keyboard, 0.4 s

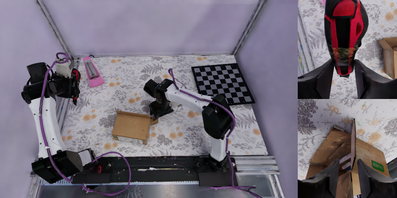R 17 862 406, -2 100 2, 42 3 -91, 33. L -349 676 450, 18 70 69, 97 -1 -24, 33. Camera 958, -1 86 51, 100 1 0

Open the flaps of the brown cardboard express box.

R> d3 f6 s2 l1 x24 L> x10
